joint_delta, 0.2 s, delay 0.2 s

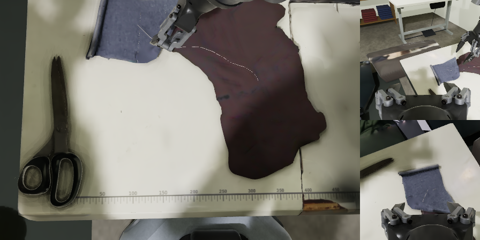R joints -128 -87 85 91 123 -37 3, 443 169 92, 14 35 -93, 93 -38 0, 89. L joints 134 -51 -110 -124 -52 33 49, 300 433 223, 74 -34 -58, -42 -91 0, 90. Camera 158 210 720, 19 -10 -98, -2 -99 10

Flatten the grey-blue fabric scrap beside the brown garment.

done
